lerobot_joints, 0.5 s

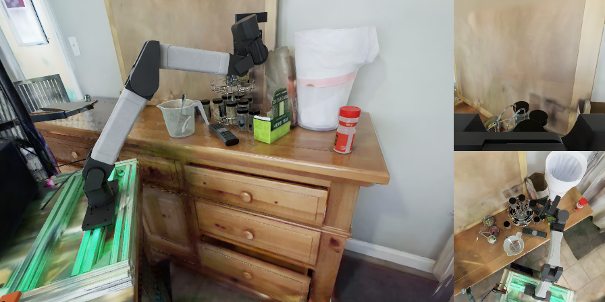R joints 5 129 117 33 -75 20, 534 214 260, 16 98 9, 99 -16 0, 42. Camera 207 -587 340, 25 85 -47, 95 -32 -7
{"j1.pos": 5.0, "j2.pos": 129.4, "j3.pos": 116.7, "j4.pos": 33.0, "j5.pos": -74.9, "j6.pos": 19.6, "grip.pos": 56}

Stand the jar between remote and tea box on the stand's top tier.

{"j1.pos": 5.8, "j2.pos": 129.0, "j3.pos": 115.2, "j4.pos": 22.1, "j5.pos": -73.8, "j6.pos": 9.1, "grip.pos": 0}
